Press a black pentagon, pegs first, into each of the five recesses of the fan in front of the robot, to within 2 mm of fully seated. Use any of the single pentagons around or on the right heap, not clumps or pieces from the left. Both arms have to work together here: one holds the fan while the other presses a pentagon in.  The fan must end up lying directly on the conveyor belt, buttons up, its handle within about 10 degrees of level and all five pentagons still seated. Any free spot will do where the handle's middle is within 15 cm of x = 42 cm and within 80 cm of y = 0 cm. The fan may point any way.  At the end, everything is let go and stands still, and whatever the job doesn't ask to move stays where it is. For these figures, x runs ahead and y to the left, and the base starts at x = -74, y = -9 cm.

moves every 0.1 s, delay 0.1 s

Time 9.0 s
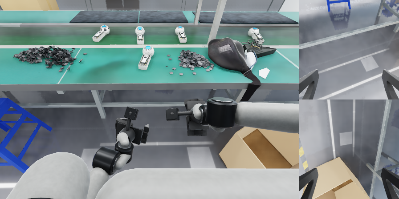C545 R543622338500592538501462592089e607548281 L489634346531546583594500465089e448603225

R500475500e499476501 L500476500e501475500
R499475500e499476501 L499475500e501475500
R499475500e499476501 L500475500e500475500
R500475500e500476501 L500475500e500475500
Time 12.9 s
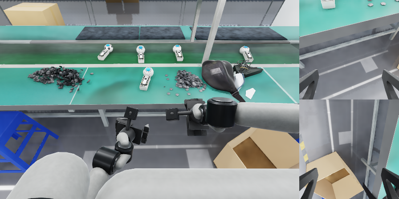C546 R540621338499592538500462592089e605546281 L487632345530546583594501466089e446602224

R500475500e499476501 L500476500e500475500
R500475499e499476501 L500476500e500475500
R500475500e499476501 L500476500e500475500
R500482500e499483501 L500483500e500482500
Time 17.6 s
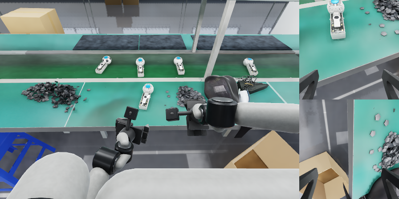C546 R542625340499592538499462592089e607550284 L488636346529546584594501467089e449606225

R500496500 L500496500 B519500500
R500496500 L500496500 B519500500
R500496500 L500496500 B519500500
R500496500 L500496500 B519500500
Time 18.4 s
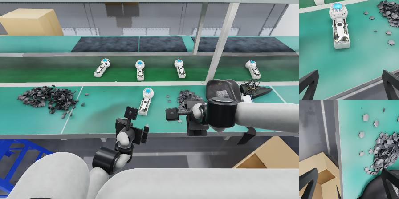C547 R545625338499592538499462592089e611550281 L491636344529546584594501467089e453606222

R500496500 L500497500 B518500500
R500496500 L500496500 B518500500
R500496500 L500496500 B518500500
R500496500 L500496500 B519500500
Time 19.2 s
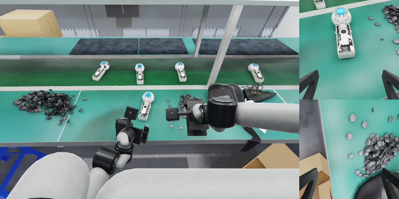C546 R543621341499592538499462592089e608547285 L489632348530546584594501466089e450602227

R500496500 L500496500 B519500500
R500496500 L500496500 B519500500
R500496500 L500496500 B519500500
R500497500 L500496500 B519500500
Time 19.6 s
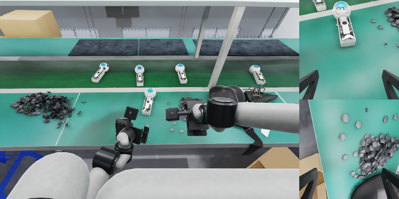C545 R541621335500592538501462592089e606546277 L488632342531546583594501465089e446602222

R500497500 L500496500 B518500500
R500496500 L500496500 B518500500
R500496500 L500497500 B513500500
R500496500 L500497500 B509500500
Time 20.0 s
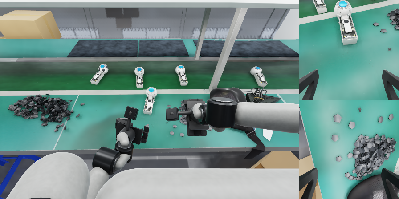C546 R542627337499592538500462592089e607553280 L489638344530546583594501466089e449608223

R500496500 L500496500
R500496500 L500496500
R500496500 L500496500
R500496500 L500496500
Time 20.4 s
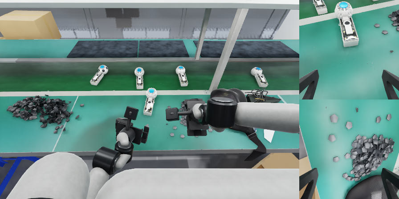C545 R542621342499592538500462592089e607547285 L489633349530546584594501466089e449603228

R500496500 L500496500
R499503500495491498460 L504498512500498500500
R497509500491481496460 L508500525500496500500
R499509504491477494460 L510498533500494500500
R499506507492477495478 L508495535501494500500
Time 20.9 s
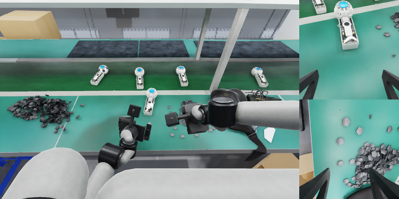C545 R541626340496596529482471594047e607543286 L491635354528547584595500468089e452605233

R497508504490476495494 L509496534501494500500
R497509502490476495500 L509498533501494501500
R496510502490476495500 L511498533501495500500e532503526
R496511502490477495500 L510496533501494500500e535502525
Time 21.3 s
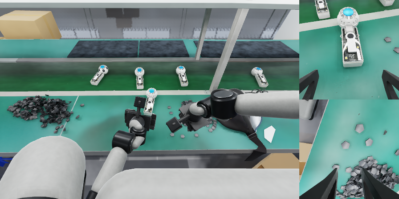C545 R540632341495599513449486585033e604538289 L495636367521547586597500476089e460608245

R497516502492481496500 L511496529500495499500
R496520503495485497500 L510496526500496500500
R497517502496490498500 L505496519501497501500
R496512498496493499500 L504495513e520497507
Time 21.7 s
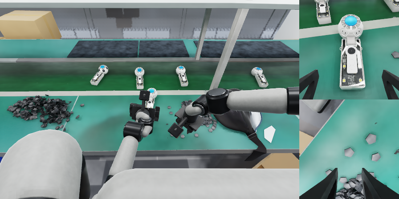C545 R540640342499600502429498571033e600541293 L499638377516547587598500482089e470609254

R497502501499496499500 L502494506e517497501
R499497502 L503496501
R499496501 L501499498
R500496501 L501499498
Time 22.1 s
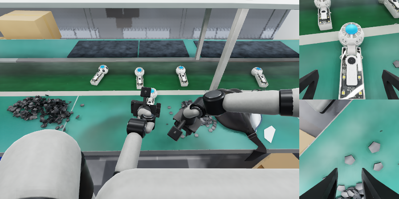C545 R539643341500600500426500567033e599543294 L499636380514545588599500484089e474609256

R500496501 L502499498
R500496501 L501498499
R500496501 L501498499
R500496501 L501497499
R500496501 L500497499
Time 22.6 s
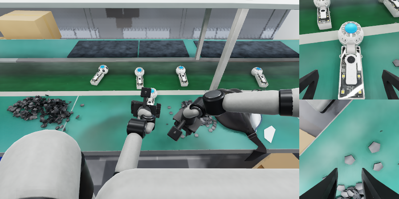C545 R539643342500600500426500567033e599543294 L499636380515545588599500483089e474609255

R500496500 L500497500
R500496500 L500496500
R500496500 L500496500
R500496500 L500496500
R500496500 L500503500500500500480
R500496500 L501510501500500500480
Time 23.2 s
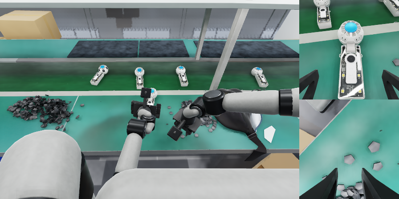C545 R539643342500600500426500567033e599543294 L499637380515546588599500483084e475609255

R500496500 L502515500499500500491
R500496500 L500513501e510497499
R501504501500501500500 L500510502e512497499
R502511501 L501509501
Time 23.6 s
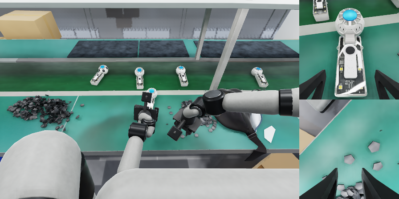C545 R539643342500600500426500567033e599543294 L500644380515547587598501483069e476609255

R501513500 L501508499
R498506500
R497503501 L499498501
R497503502 L499498501
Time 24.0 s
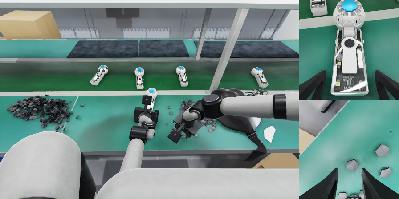C545 R540648342501600499427502568033e598546295 L500648380515547587599501483069e478609255

R498504501 L499499501
R497503500 L499498501e507496499
R497502501 L500496501501500499460e508496498
R497502501 L501495501501499499460
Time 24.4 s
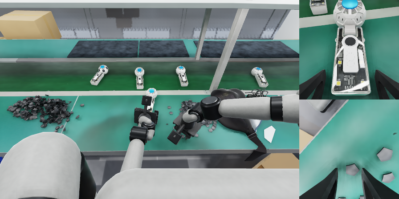C545 R540651342501600499427502568033e597548295 L500649380515547587598501483062e479609255

R497501501 L500495501501499500460
R497501501 L499494501501499500460
R498501501 L499494501501500499460
L500495501501500499460
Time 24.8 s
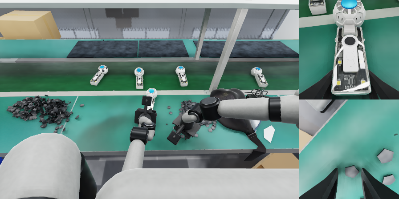C546 R539655339501600499426501567032e595552293 L499653377515547587599500483045e479613251

L499496501
L500495501
L500495501
L500495501
L500496500
L501496500
L501497500
L501496500
L500496500
L500497500
L500497500
L500496500
L500496500
L501497500
L500497500
L500496500
R499499500501501501491 L500484500
R499497500501501501491 L500473500
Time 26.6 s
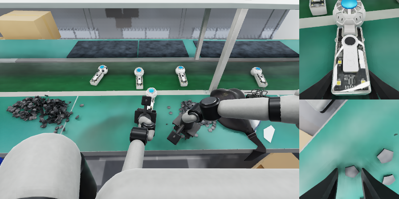C546 R538655339501600499426501567031e595552293 L498652377514546587599500484045e479613251

R499497500500501501486 L500474491500501496490
R500497499500501501491 L499483481500502491490
R500497498500500500489 L498496473498503490490
R500497499500500500491 L496500471497503491490
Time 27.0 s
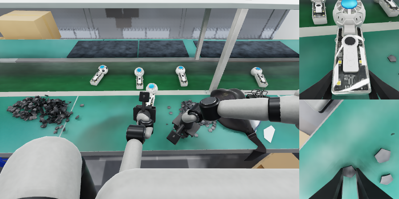C546 R538655340500600500426500567018e595552293 L498644373520544588598491482045e478613246

R494483502500501501492 L497494471499504489490
R489469505500502502492 L497490470500504487490
R488468506 L497493476499503490490
R488470512501506503490 L499495478498503491490
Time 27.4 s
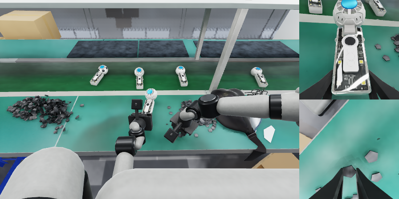C546 R534650340498600499426499568017e595551293 L497643362531541586594475477045e477614235

R483472511499509505490 L499492479499503490490
R480473509499508505490 L497490480500502491490
R479472511500507504490 L499494479499503492490
R474470510500507505490 L500494479499503492490e490493482
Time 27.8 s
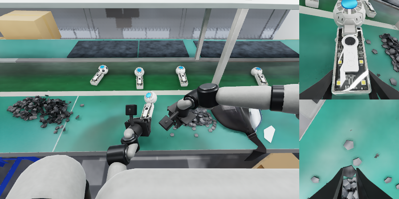C546 R529641345493600500435496576017e595548294 L496641354540537584589462474045e477613227

R474471510500506505490 L500494482499502493490e488493484
R476471510500506505490 L499493482499502493490
R476471510499507505490 L498492482500502492490
R476471510499506505490 L499492483500503493490
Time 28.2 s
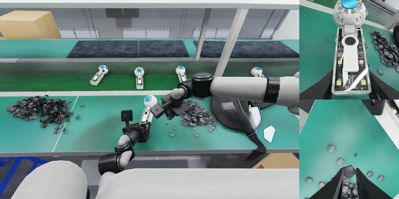C546 R520631350486599501444492582017e593547296 L496640347546533582583452472045e474611221

R475470510500506505490 L500494481499503492490e488491485
R477472508500507505490 L500492481499503491490e484490484
R479474507499506505490 L500493482500503493490
R485481505499503503490 L500494487500502496490
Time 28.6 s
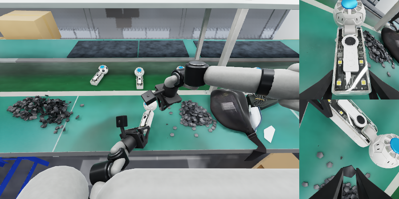C546 R512621354480598503453488588017e589547299 L495639340553527580576442470045e471610215

R487488504500504503490 L501492487500502494490
R488492503499506504490 L500491486500502493490e486490489
R489492504500506504490 L501493485499502494490e482489489
R490493503500504504490 L500496487499502496490
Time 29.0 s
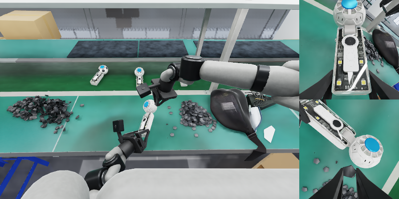C546 R507617356476597503459487590017e587548300 L495637335558521579569436467045e469608211

R491494502500503503490 L499495490500501497490
R492494503500503503490 L500493492500501497490
R493498501 L502493496e484492498
R496502501 L501495498e479492501
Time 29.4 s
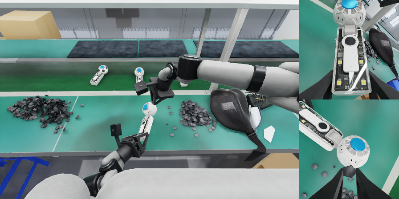C546 R504616357473596504463485592017e586549301 L495637331559519578566432467045e466606208

R497504501 L500498499
R498501501 L500497501
R498498500 L500496502
R499497501 L500496502
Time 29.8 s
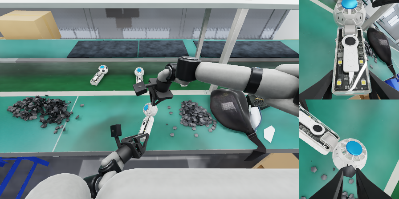C546 R503618357472596504464486592017e585550301 L495636331560519578565432466045e461605208

R499497500 L501497500
R499497500 L501497500
R499497500 L500496500
R499497500 L500496500
